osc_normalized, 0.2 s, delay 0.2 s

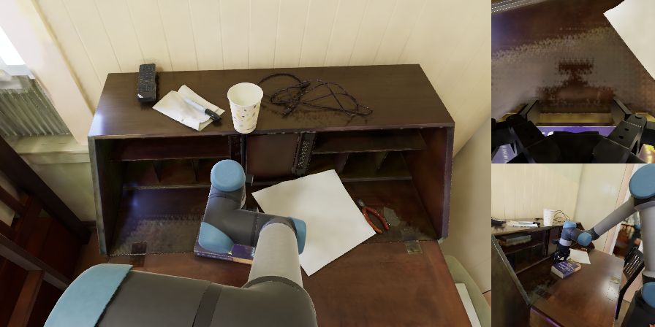R 576 20 15, 11 -2 -99, -18 -98 0, 85. Camera 149 -4 877, 59 -1 -80, -2 -100 0

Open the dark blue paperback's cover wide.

[-0.047, 0.008, 0.069, 0.040, 0.211, 0.006, -1.00]
